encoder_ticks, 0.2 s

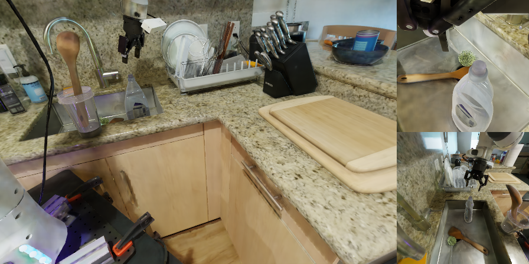R joints 25 19 -4 -101 24 118 -102, 571 305 183, -12 32 -94, 94 34 0, 89. Camera 54 -431 363, 66 52 -55, 59 -81 -6
2332,2260,2003,903,2325,3387,892,89

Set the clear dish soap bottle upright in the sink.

2332,2260,2003,903,2325,3387,892,88
